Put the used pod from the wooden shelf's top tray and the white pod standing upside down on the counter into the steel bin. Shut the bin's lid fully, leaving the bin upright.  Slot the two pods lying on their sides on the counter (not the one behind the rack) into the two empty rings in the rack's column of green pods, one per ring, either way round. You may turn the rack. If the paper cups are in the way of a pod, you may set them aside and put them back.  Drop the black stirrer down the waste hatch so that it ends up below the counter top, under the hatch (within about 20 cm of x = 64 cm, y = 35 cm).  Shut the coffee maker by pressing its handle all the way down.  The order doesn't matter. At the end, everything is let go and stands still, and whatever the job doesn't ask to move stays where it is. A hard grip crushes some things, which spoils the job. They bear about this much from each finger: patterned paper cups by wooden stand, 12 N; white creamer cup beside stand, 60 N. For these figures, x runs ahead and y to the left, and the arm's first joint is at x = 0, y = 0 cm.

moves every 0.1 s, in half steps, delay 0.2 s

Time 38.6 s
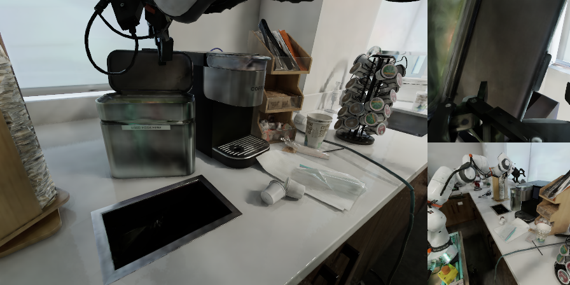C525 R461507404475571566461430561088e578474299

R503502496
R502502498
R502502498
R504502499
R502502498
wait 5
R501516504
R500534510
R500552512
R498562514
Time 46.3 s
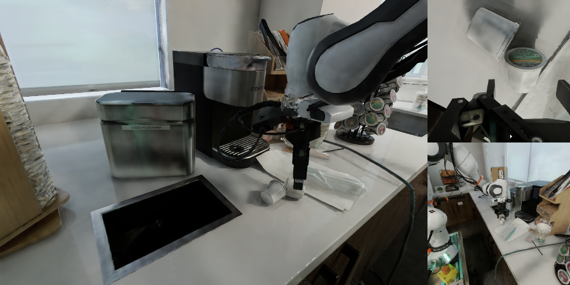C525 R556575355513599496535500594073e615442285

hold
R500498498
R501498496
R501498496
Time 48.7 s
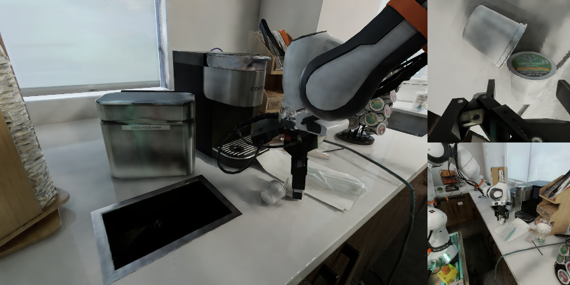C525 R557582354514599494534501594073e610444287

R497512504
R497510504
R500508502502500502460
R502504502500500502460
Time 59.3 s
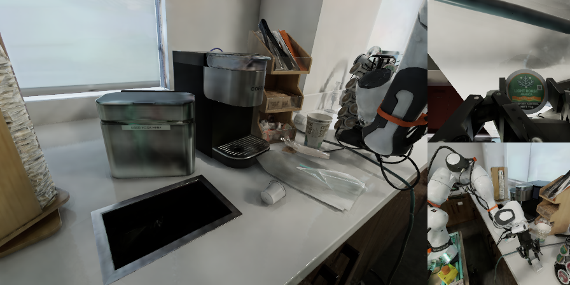C525 R650577414556572541440502580050e588465301

R508470512478428519490
R501466516480426521490
R493464517482428521490
R489458516489444518490
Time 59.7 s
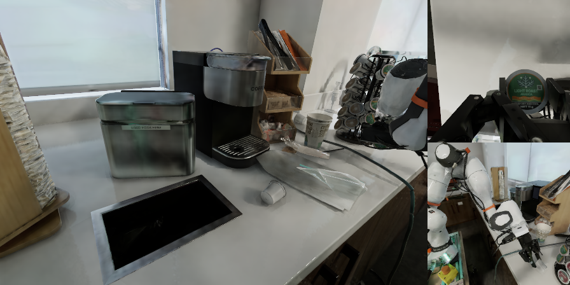C525 R654575416539579548417508555050e604456304

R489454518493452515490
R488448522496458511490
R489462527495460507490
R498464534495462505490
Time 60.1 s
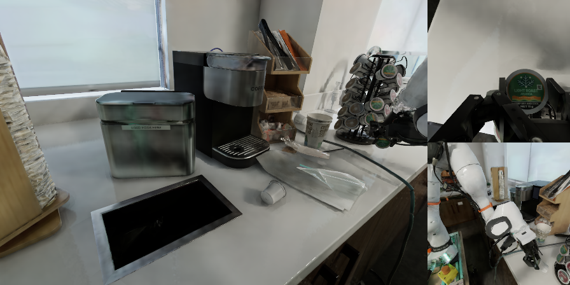C525 R653573417520584550405503532050e626448305

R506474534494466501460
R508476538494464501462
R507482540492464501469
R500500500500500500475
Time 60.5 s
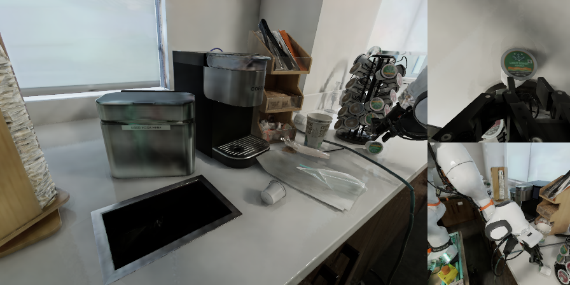C525 R652571420510585551401501517028e639446305

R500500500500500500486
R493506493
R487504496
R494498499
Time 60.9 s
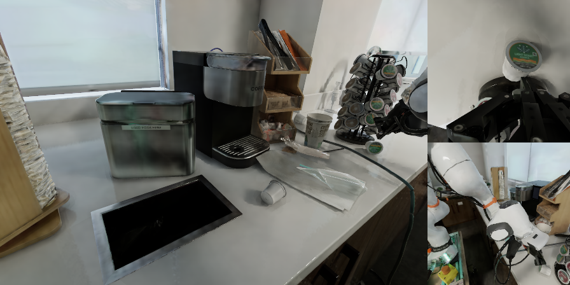C525 R653571422506586550401501510000e644446305

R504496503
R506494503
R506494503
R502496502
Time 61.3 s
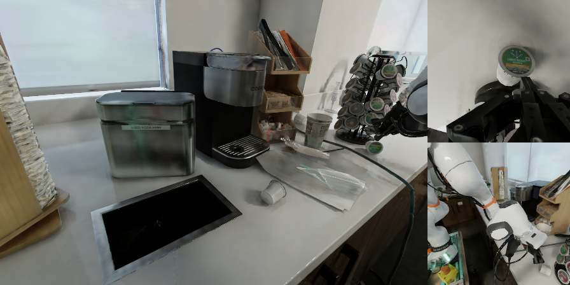C525 R652571421506586550401501510000e642446305

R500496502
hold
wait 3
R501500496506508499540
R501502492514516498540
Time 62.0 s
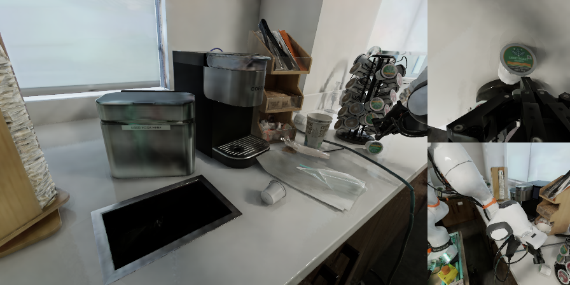C525 R652571422506586551401501511000e642446305

R499506484521522498540
R494514479525524496540
R495516481523524496540e395524520
R501516484523524496540
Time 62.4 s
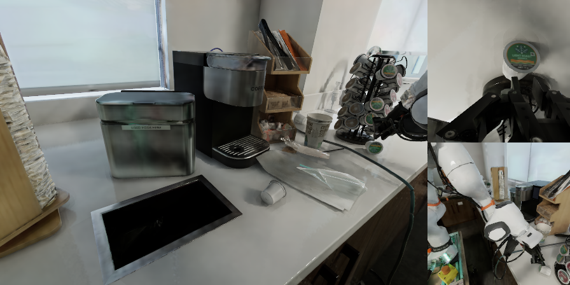C525 R652570420511581557402500519031e634447306

R505512493515518495531
R511510498509510495522
R514506500505506497512
R516502501
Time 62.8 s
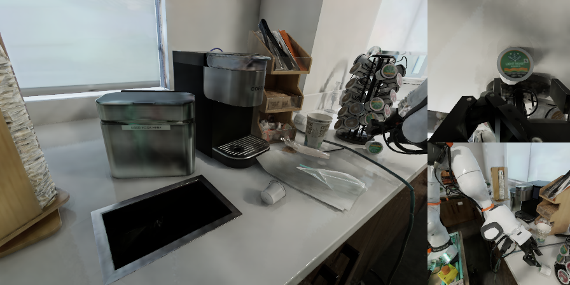C525 R650572418517576563404499527070e624449307

R516502501
R510504500
R506506499
R504506499
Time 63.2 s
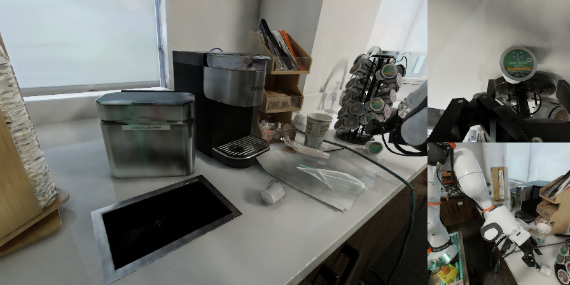C525 R652571418518575564404499529073e622450308

R502504500
hold
hold
hold
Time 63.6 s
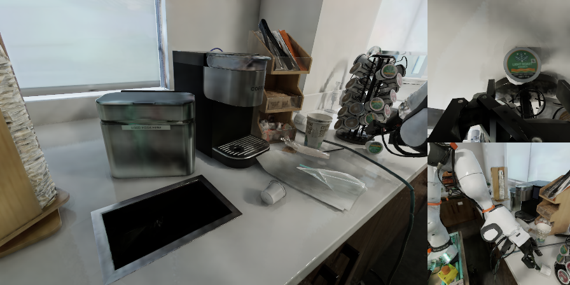C525 R653572418519575563405499530073e622450308

hold
hold
hold
hold
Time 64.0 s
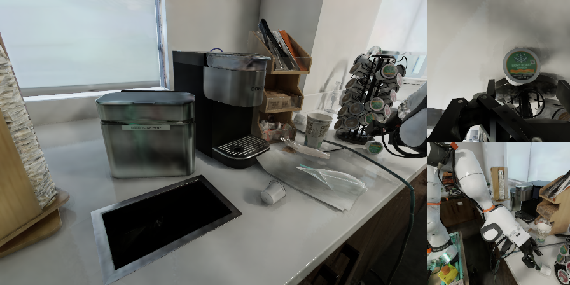C525 R652572418519575563404500529073e622450308

hold
R501508504
R503520509498500500500
R504530511
R505538515
R505542519
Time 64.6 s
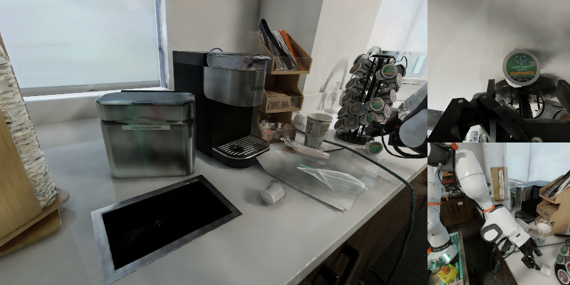C525 R652574418519575563404499529073e622451310

R504546521
R502544521
R502540521
R501530516
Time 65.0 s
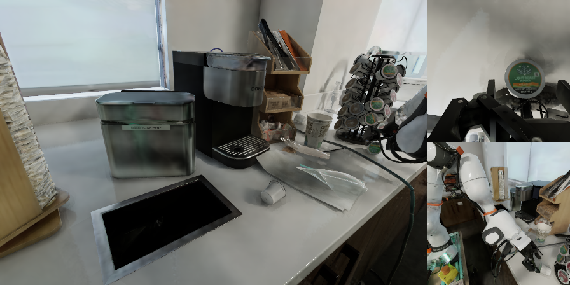C525 R653578419519576563404500529073e622454313

R500518514
R498510512
R496506510
R497506508
